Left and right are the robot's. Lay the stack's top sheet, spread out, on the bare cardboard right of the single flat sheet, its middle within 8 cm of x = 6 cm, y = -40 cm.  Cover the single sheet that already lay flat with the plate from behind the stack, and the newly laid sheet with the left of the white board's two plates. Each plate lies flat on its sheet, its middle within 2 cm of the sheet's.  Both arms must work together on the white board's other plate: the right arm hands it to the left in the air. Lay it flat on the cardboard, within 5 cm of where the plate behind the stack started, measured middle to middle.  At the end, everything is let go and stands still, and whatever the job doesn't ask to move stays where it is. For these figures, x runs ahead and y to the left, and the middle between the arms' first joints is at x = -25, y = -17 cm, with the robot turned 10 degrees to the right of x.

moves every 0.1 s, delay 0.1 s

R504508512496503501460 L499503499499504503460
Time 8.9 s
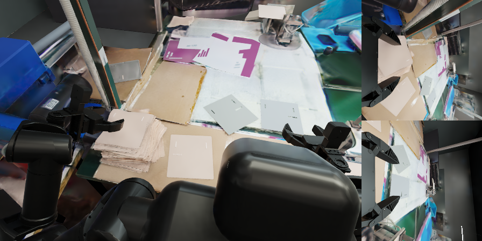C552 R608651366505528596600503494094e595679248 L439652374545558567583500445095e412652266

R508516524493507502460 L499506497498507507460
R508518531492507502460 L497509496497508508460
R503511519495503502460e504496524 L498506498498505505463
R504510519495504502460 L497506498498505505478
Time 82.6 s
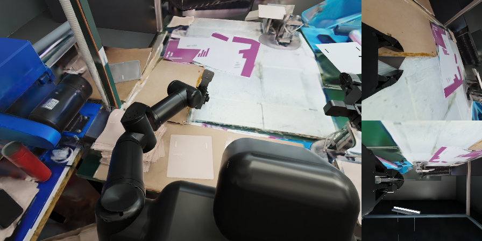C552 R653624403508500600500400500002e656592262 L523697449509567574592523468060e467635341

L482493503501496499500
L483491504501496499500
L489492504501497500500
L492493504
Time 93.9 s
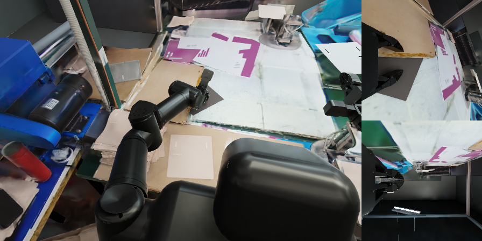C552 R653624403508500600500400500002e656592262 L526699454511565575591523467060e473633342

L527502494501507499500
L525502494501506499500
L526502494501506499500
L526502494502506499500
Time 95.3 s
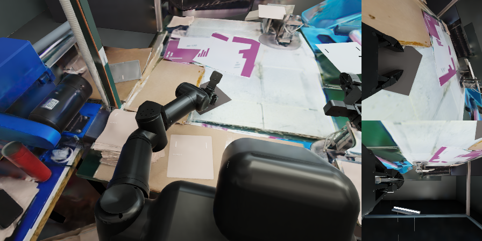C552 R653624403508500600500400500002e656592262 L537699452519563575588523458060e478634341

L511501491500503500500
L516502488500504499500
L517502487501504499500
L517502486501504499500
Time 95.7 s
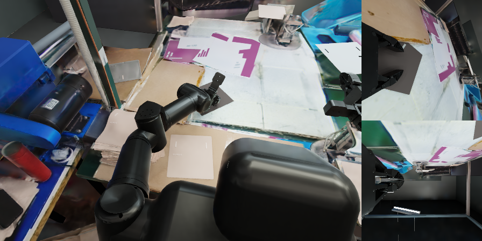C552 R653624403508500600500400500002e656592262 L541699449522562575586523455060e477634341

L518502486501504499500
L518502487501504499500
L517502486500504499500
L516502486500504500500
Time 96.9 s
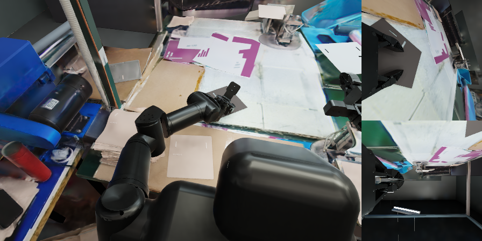C552 R653624403508500600500400500002e656592262 L560698436534558574580523445060e476638339

L519502485500503500500e505497501
L518502486500504501500
L517502486499504500500
L514502487499503500500
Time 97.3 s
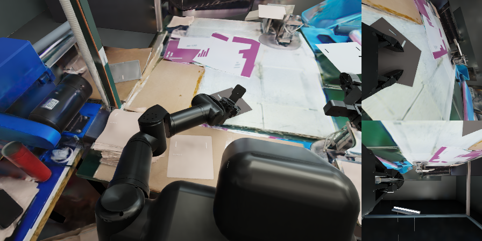C552 R653624403508500600500400500002e656592262 L566698432537558573578523442060e478637340

L512502489
L508502492
L507502493499502500500
L507502494
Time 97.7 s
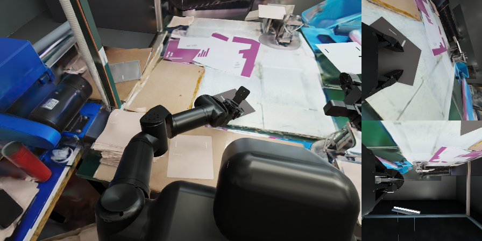C552 R653624403508500600500400500002e656592262 L570698429538558572577523441060e479638339

L508502493
L507502493
L505502494500502500500
L506502494
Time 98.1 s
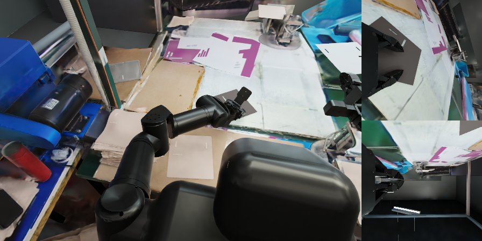C552 R653624403508500600500400500002e656592262 L572698428539558571576523440060e480638339

L505502494
L504502495
L503502496
L503502497
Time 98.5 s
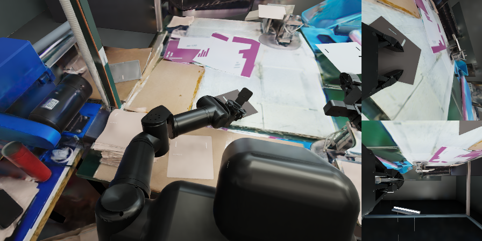C552 R653624403508500600500400500002e656592262 L573698427540558571576523439060e480638339

L502502497
L502502497
L501502497
L501502497
L501502498
L501502498
L500502499
L500502499
L501502498
L500502499
L500502499
L500502499
L500502499
L500502499
L503502495
L506502491499501501500
L509502488499502500500
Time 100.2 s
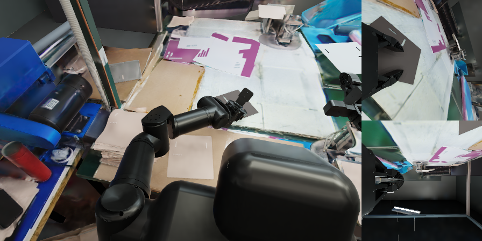C552 R653624403508500600500400500002e656592262 L573698426540558571576523439059e480638339

L510502488
L506502492
L503502495
L501498497
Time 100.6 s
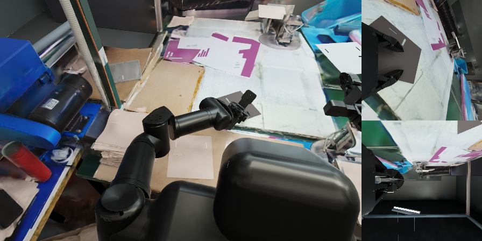C552 R653624403508500600500400500002e656592262 L576698423541558570575523438059e480638339

L501494498
L498479497501503503460
L495464496502504505460
L493465496506507507470
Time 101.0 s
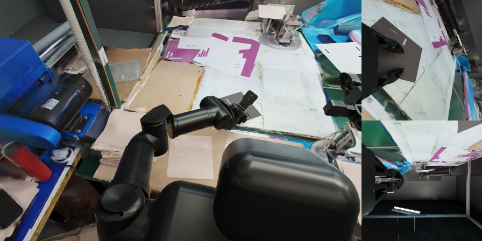C552 R653624403508500600500400500002e656592262 L575696420540561568572525435041e479636340

L493475494507511510488
L490488490507511512500
L491488491508511511500
L491490489507512511500
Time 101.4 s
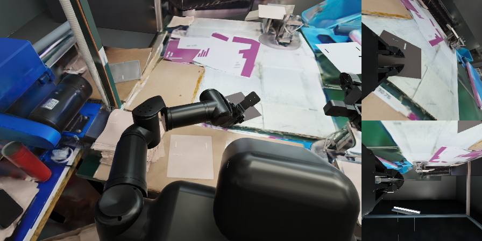C552 R653624403508500600500400500002e656592262 L570692415540564566556540428021e473630343

L490490490507511512500
L491489491507511512500
L493489490507512511500
L491489490507511511500
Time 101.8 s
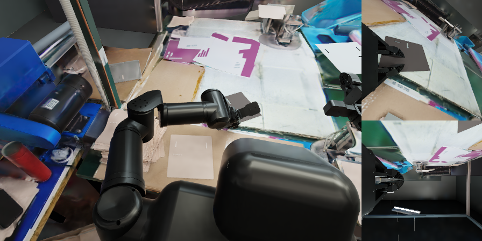C552 R653624403508500600500400500002e656592262 L565693408538567564534554423020e469625344

L491491489507511512500
L492490489507512512500
L492490490507512511500
L492490490507512511500
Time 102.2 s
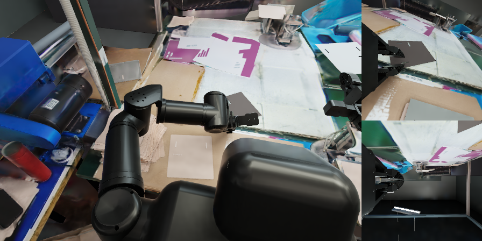C552 R653624403508500600500400500002e656592262 L560694402536570562510564423020e467618346

L492492489507512512500
L494491490507511510500
L496491492505509508500
L498491494504508507500
